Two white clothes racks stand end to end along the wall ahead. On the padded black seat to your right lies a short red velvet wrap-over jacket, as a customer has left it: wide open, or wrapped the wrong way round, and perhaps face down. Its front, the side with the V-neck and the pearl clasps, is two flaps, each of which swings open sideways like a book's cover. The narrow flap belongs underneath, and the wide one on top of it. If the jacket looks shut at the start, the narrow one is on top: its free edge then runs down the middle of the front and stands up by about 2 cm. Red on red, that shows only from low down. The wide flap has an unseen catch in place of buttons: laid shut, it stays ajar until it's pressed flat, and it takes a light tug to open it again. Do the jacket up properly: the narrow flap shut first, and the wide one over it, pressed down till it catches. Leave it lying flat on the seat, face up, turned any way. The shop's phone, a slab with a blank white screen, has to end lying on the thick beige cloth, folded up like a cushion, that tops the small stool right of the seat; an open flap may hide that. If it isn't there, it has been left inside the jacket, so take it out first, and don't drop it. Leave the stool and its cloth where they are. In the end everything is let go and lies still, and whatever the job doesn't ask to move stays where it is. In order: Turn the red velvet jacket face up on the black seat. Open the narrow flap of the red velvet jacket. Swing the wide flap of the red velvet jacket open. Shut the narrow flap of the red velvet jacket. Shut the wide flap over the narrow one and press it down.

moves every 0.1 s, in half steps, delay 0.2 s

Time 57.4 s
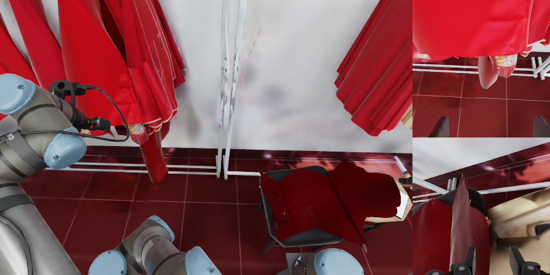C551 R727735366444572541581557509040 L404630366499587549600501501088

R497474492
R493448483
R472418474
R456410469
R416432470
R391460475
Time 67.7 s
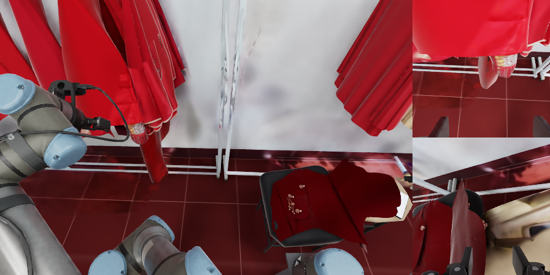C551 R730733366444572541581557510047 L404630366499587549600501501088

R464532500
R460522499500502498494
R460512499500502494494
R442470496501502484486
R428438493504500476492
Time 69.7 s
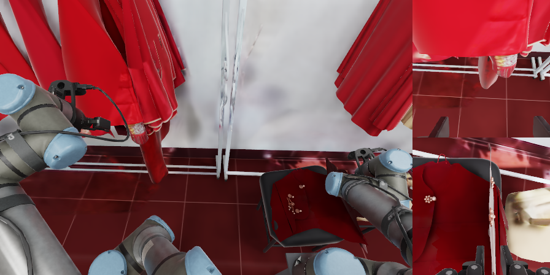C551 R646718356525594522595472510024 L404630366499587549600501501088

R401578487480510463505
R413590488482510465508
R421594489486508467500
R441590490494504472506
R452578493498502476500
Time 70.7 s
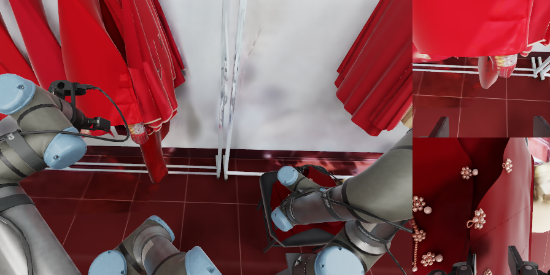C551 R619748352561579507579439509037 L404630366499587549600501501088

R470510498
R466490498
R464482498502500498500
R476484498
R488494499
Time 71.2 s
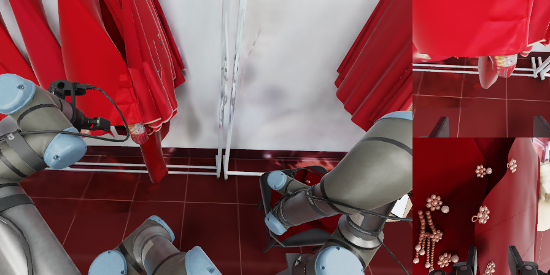C551 R613750351564577507576436508037 L404630366499587549600501501088

hold
hold
R498486504500500502487
R495470510500500502487
R503474510497500516477
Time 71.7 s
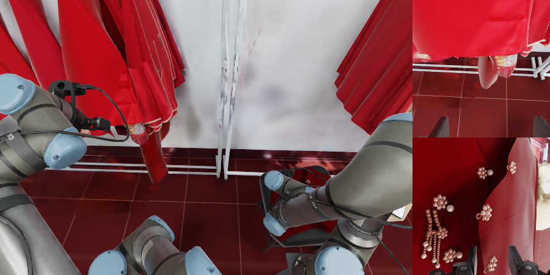C551 R612749351564576507576435508037 L404630366499587549600501501088

R513490509496500528489
R530512506495500550480
R536522504494500562490
R534532504494500556486
R524536502495500540495
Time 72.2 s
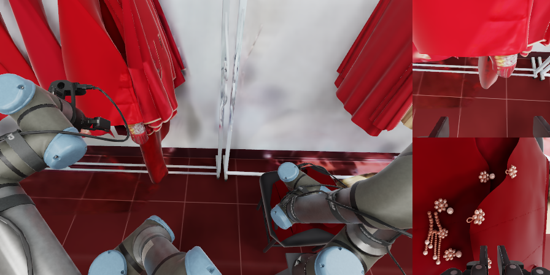C551 R615747354542591505590458510005 L404630366499587549600501501088

R510548503497498518500
R504558500497500508500
R500560500
R500554498
R502540498
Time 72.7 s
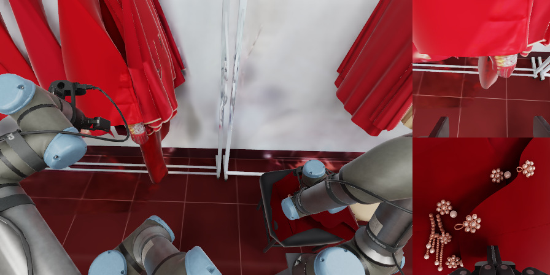C551 R618758354525597503596475511000 L404630366499587549600501501088

R500530498
R500522500
R500522500
R500516500
R500508500
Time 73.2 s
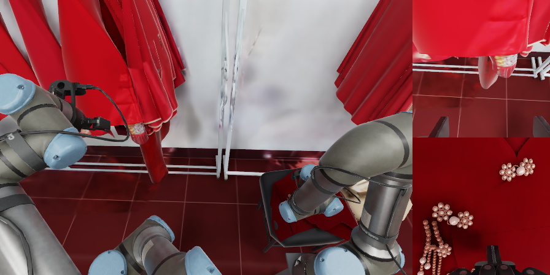C551 R619766354525597502596475511000 L404630366499587549600501501088

hold
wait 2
R500474500
R500450500
R502412500502500502514
R504396494500500504507
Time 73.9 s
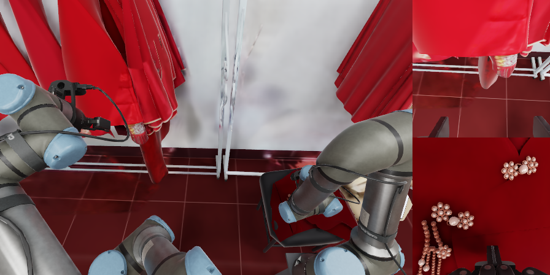C551 R618761354525597502596475511000 L404630366499587549600501501088

R509382491499500510522
R511384489499498512510
R513384489501500514530
R513386489499500514519
R513384489499500516531
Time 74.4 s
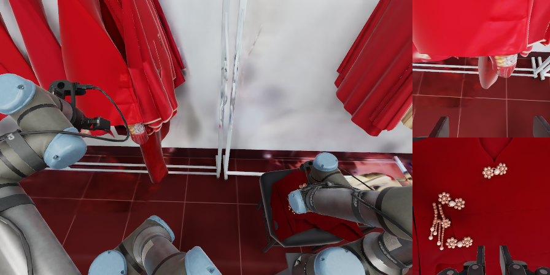C551 R621735351518598502598482511028 L404630366499587549600501501088

R513386487499498516519
R513384487499500514531
R513386487499500514519
R513392489499500512528
R511402489501500512516
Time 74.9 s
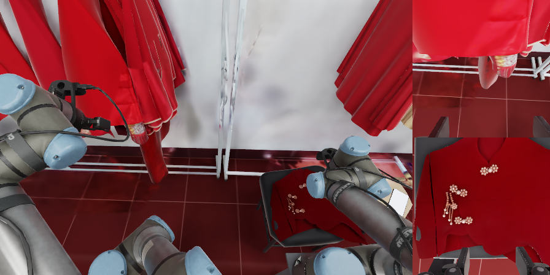C551 R624710348506600500599494511068 L404630366499587549600501501088

R509426493499500510518
R506444494499500508507
R504474498500500504506
R502488498
hold
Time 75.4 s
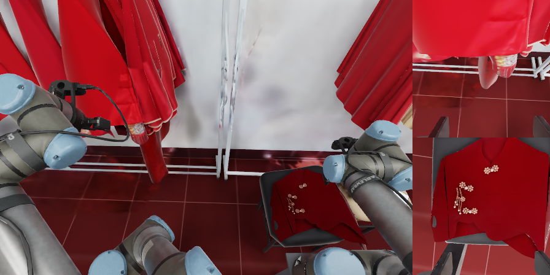C551 R625696347500600500599500511088 L404630366499587549600501501088

hold
hold
hold
hold
hold
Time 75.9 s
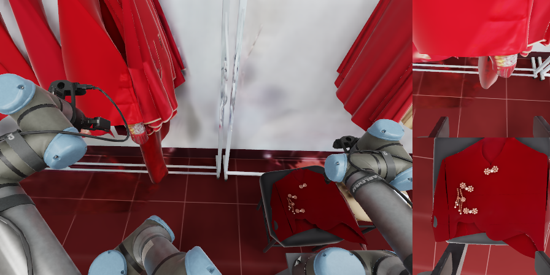C551 R625696347500600501599500511088 L404630366499587549600501501088

hold
hold
hold
hold
hold
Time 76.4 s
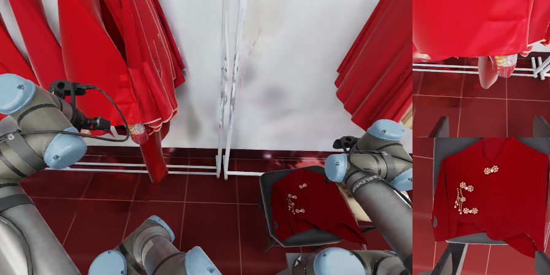C551 R625696347500600501599500511088 L404630366499587549600501501088

hold
hold
hold
hold
hold
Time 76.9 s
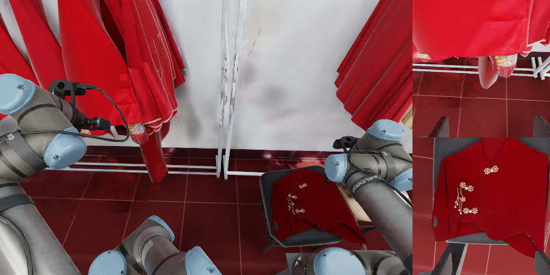C551 R625696347500600501599500511088 L404630366499587549600501501088

done
